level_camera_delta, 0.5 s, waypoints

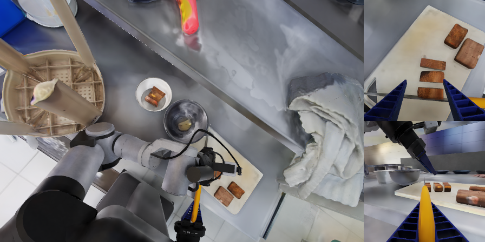R 189 726 -205, 20 -19 96, 98 0 -20, 19. L 250 678 -56, 64 76 -7, -12 0 -99, 68. Camera 760, 18 97 17, 98 -18 0

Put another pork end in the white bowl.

R500500500500500500481 L508504486500507501501
